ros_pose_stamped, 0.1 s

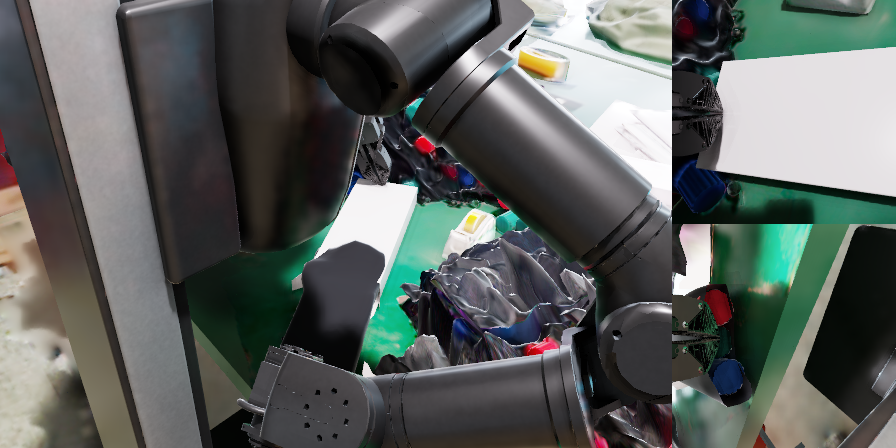R -11 -108 33, 51 44 -74, -50 85 17, 0. L 447 177 53, 34 -17 -93, -47 82 -32, 0. Camera -402 -561 716, 57 59 -57, 72 -70 0
right_pose: {position: {x: -0.0111, y: -0.1077, z: 0.0332}, orientation: {x: -0.215, y: 0.907, z: 0.167, w: 0.321}}
right_gripper: {position: 0.0000}
left_pose: {position: {x: 0.4469, y: 0.1775, z: 0.0531}, orientation: {x: -0.266, y: 0.944, z: -0.131, w: 0.142}}
left_gripper: {position: 0.0000}

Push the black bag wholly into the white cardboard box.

right_pose: {position: {x: 0.0087, y: -0.0971, z: 0.0412}, orientation: {x: -0.208, y: 0.902, z: 0.172, w: 0.337}}
left_pose: {position: {x: 0.4425, y: 0.1777, z: 0.0481}, orientation: {x: -0.266, y: 0.946, z: -0.129, w: 0.134}}
